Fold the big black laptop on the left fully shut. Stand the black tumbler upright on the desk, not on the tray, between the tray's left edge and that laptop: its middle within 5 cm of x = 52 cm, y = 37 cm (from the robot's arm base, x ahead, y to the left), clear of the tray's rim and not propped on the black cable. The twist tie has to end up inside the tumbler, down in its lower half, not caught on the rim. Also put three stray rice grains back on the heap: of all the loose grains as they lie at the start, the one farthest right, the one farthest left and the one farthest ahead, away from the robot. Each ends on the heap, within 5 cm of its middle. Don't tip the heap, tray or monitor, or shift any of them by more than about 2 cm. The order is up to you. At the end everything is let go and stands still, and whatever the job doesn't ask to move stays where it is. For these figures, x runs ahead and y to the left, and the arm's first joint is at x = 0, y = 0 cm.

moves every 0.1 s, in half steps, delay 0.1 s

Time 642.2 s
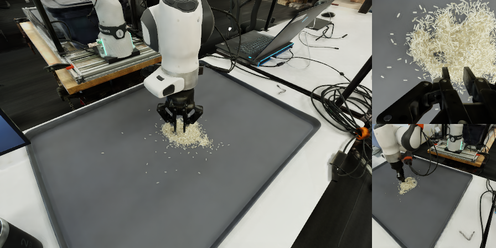C546 R493613345501600499600499493024e451476429

R421488491
R426492492
R425492490
R416492484
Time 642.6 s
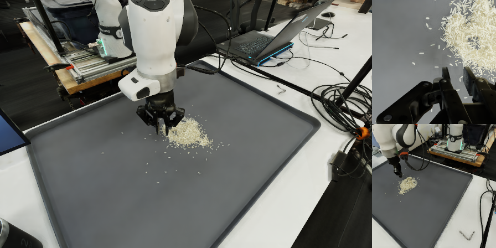C546 R481613342500600500600500493024e446474427

R431492489
R426492486
R423492482
R414492479
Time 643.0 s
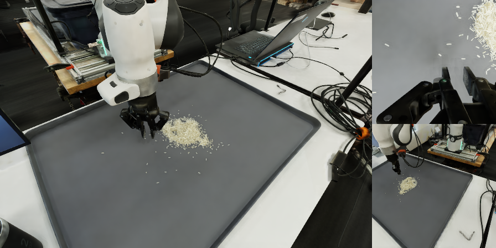C546 R471613339500600500600500493024e443474426

R430492485
R428492483
R425494482
R416494478
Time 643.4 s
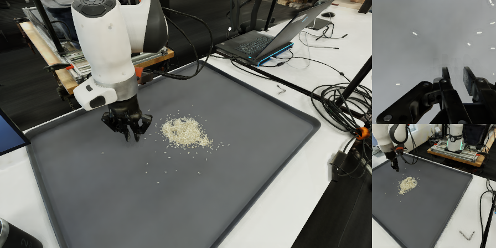C546 R459613335500600501600500493024e438474424

R432494482
R429498481
R429502479
R428504477
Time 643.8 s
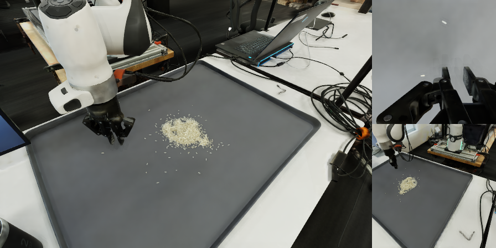C546 R449613333500600501600500493024e435474422

R434506477
R454520481
R476532486
R490538486
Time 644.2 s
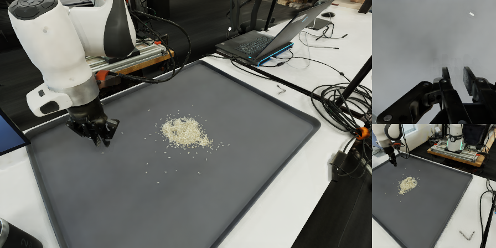C546 R439614331501600501600499492024e432474421

R497540486
R498536484
R497530482
R499524482
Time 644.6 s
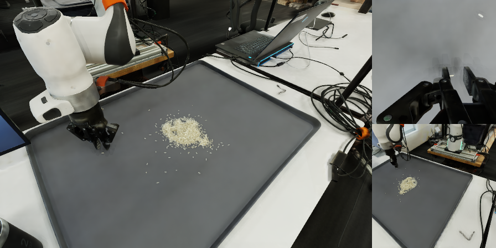C546 R439619331500600501600500492024e432477419

R499520482
R501520481
R502518483
R502518483
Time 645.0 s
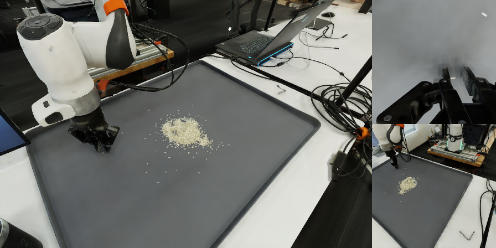C546 R439621331500600501600500492024e432478418

R500516484
R500512484
R500510484
R500508484
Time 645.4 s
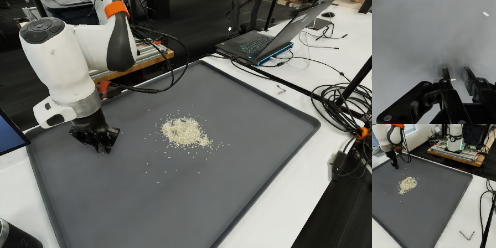C546 R439622331500600501600500493024e432479418

R500508484
R501508487
R499508490
R500508494
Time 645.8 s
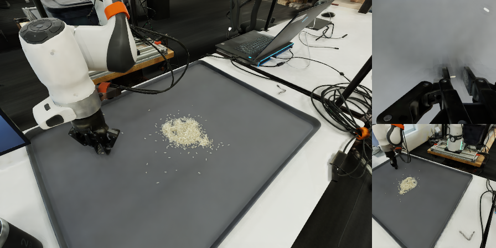C546 R439622330500600500600500493024e432479417

R500506494
R500506494
R500506494
R499506496
R499506496
R499506496
R499506496
R499506496
R499506496
R499506496500500500475
R499506496500500500475
R497508497500500500479
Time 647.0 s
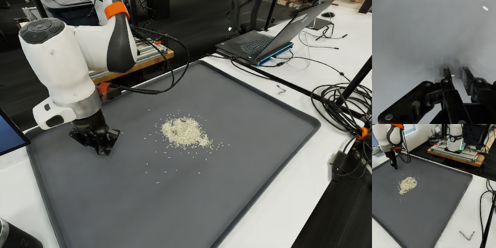C546 R439622329500600500600500493016e432479417

R494508500500500500488
R493502504500500502495
R493502504500500502495
R493502504500500502495
R493502504
R493502504
R493502504
R493502504
R502458510500506502495
R514416513500510502495
R541416525502514501495
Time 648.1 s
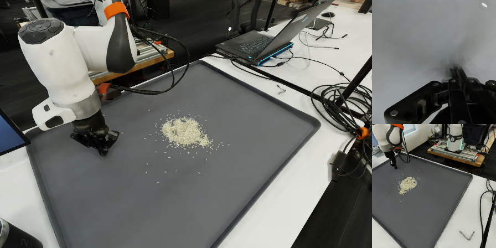C546 R440621328501600498600499492005e433479418

R567424543502514501495
R585444559505514503495
R565462562505512503495
R562474567507514504495
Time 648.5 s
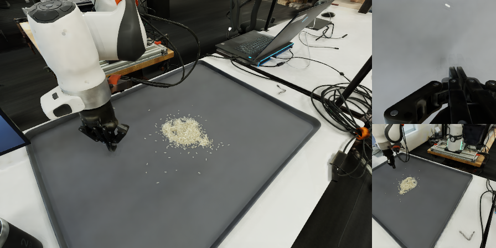C546 R452614329502600497599497488005e436476421

R560476565505514505495
R566474564505516505495
R552470557503512505495
R554470558503512505495
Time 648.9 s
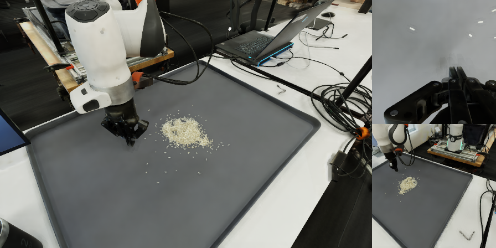C546 R462615334502600498599498484005e440475423

R556468558503514505495
R565470562503516505495
R549470556503512505495
R552470557503512505495
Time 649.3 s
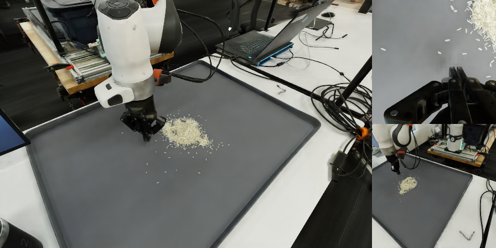C546 R473615338502600499598498480005e444475425

R554472557503514505495
R558472557503514505495
R548472552503512505495
R541478547501512506495
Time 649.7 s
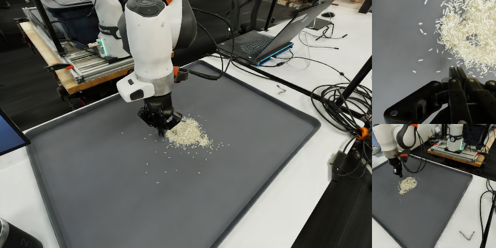C546 R484615343502600499597497476005e448475427

R531486540501512506495
R523490535501510506495
R518494530501510506495
R513496528501508506495
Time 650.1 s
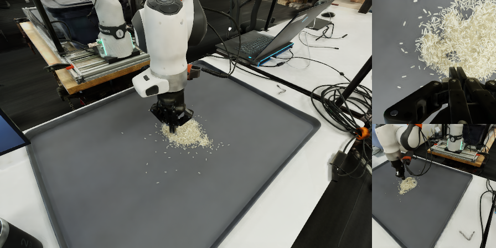C546 R492615347502600499596498473005e451475429

R510498522501508506495
R509498518501508504495
R510496516501508504495
R512496515499508504495
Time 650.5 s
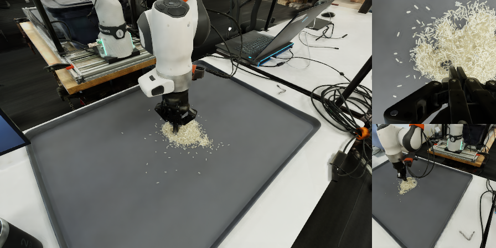C546 R494617349502600500596498472005e453476430

R514496515499508504495
R512494514499506504495
R507492511499506504495
R500488508499506504495
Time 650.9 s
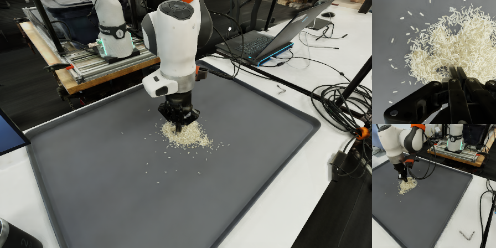C546 R496618350502600500596498471005e454477430

R498488507499506504495
R496486507499506504495
R496486507499506504495
R496488507
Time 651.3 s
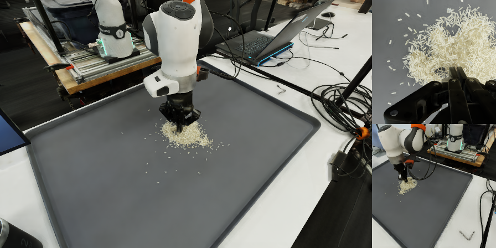C546 R497618350501600500595499470005e454477430

R496488507
R494488508
R491490506
R491490506
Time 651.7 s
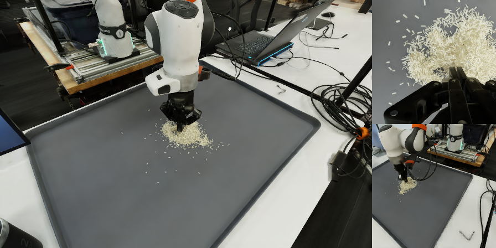C546 R497617350500600499595499468005e455477431

R492492508
R494496510
R496498509
R498500507
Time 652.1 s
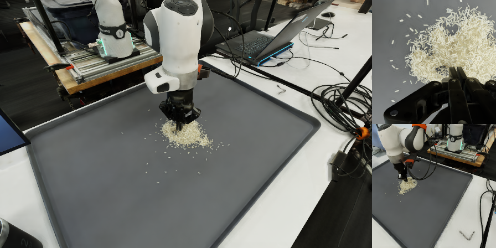C546 R496616351500600499595500468005e455476431

hold
hold
hold
hold
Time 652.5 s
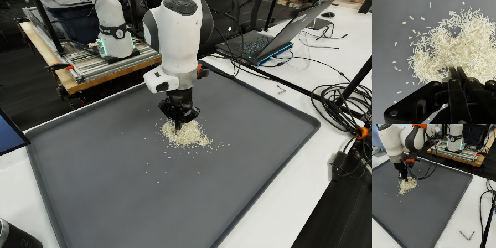C546 R496616351499600500595500468005e454476432

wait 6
R501498498500498498540
R501494498500500498540
R484470477494504501540
R467446459489506505540
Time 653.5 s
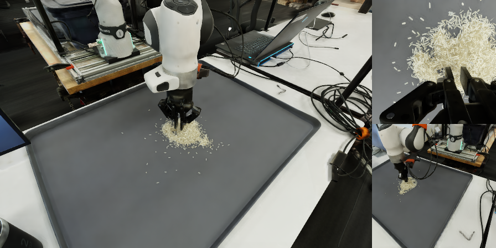C546 R496616351500600499595500468020e454475432

R447446439485510508540
R435456432485510508540
R431470431485510508540
R452486450489508507537
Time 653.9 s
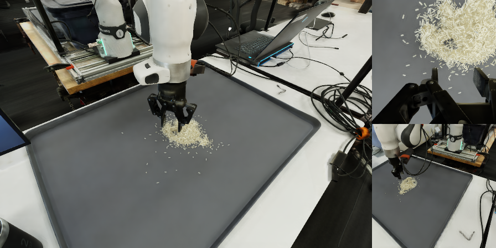C546 R488608342496600492593501464059e452473433

R456492447489508507529
R455490437487508505520
R447488423485508506512
R460494434487506505500
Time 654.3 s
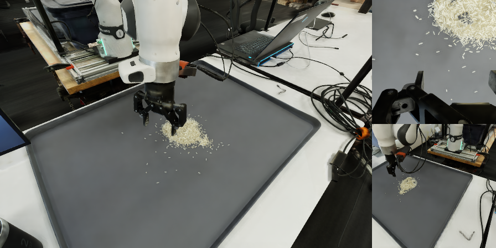C546 R480605335493599489592502461088e450472432

R457496428485506506500
R456498423483508506500
R449498412482508509500
R462504425485506506500
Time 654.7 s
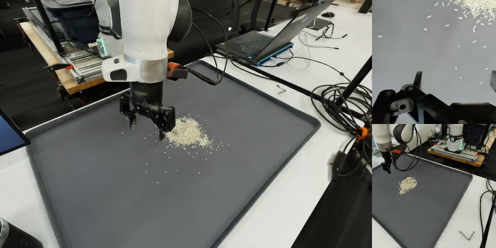C546 R472602328490598484590502457088e449473431

R459504422485506506500
R456502416483506506500
R447498406482508509500
R459502422485506508500
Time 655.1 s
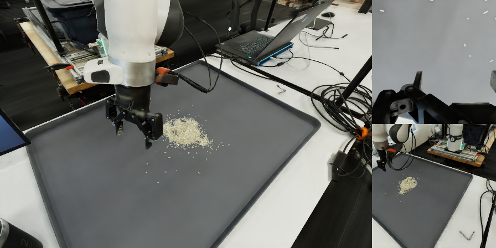C546 R466601321487597480589502455088e449474429

R459502420485506506500
R458500416483506506500
R449498406482506509500
R461502421484504508500
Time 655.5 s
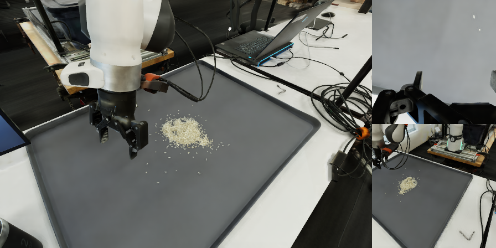C546 R458599312484596476587502451088e449477427

R459502420484504508500
R457500414484506508500
R449496406482506509500
R461500421483504506500
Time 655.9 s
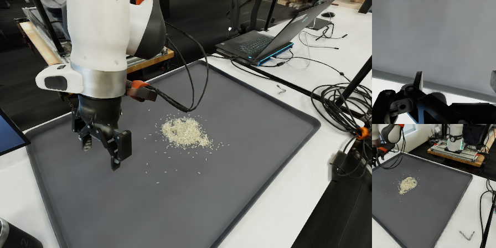C546 R450597303480593471585502447088e448480423

R458500418484504508500
R455498414484504508500
R454496409482504509500
R463498419484504508500
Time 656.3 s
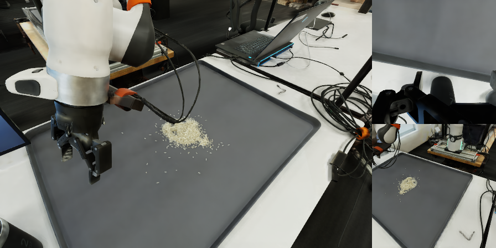C546 R442595294476591467583501444088e447483420

R469500425485502508500
R474502430485502508500
R477502436487502507500
R481502441487500507500
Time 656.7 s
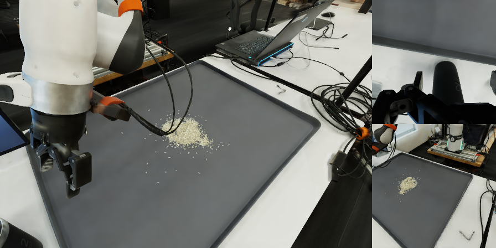C546 R437594288474589464582501442088e447486418

R484504446489500505500
R488504452489500505500
R491504455489500505500
R493504456491498504500
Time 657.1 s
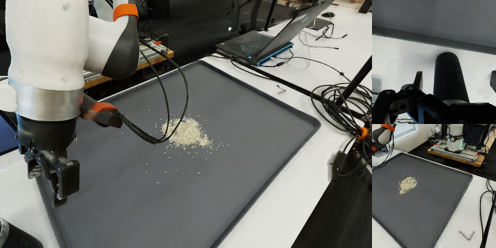C546 R433593284472588462580500441088e446489416

R493504456491498504500
R493504456491498504500
R496504462491498504500
R500506467493498504500
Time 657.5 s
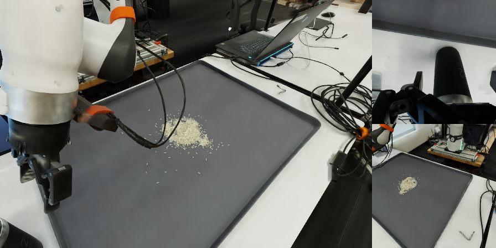C546 R431593282471587461580500440088e446490415

R503506470493498504500
R506508474493498504500
R506508474493498504500
R506506476493496504500
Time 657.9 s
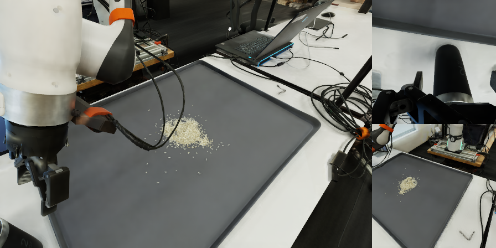C546 R431593281471587461580500440088e446492414

R505506478495496503500
R504504484
R502502491
R501498496
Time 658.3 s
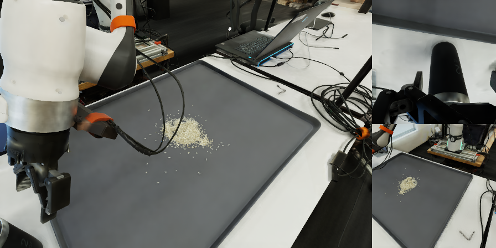C546 R432594278470586458581500441088e446494413

hold
R501496504
R501498504
R501500506
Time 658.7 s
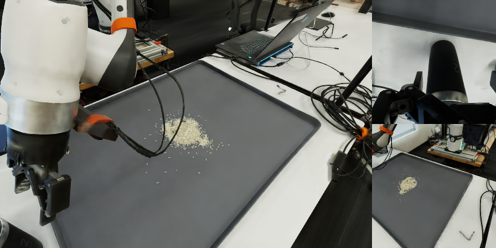C546 R432594277470585458581500441088e446495412

R500500506
R500500506
R500500506
R500500506
R500500506
R487504489
R477508473
R466512457
R461516444
R467520442
R476522446
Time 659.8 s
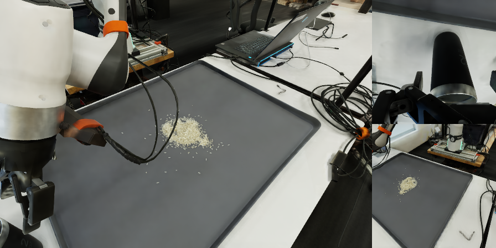C546 R426593274469585457580499440088e444497411

R483520451
R488518453504496499500
R494516462504496499500
R495514466506494499500
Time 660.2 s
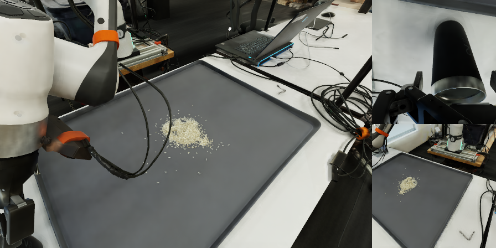C546 R422595268468584457579499439088e440502407

R496514470506494499500
R496514470505494497500
R496512474505494497500
R494512477505494497500
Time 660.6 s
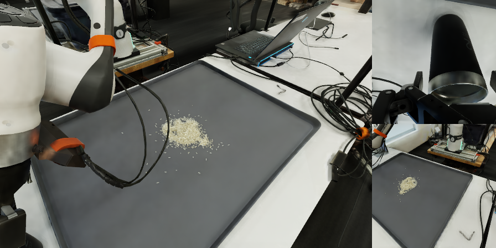C546 R421595265468584457579499439088e438506405

R491512480505494497500
R491510482505496497500
R494510485504496499500
R499510488504494499500
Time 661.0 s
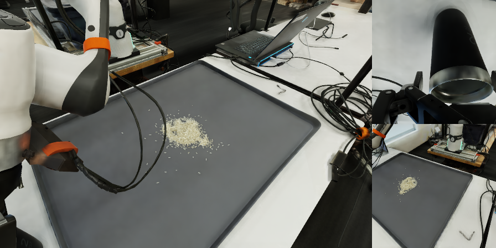C546 R418596263468584457579499439088e437508404

R504510491506494499500
R506510492506494499500
R504510493505494497500
R504510493505494497500
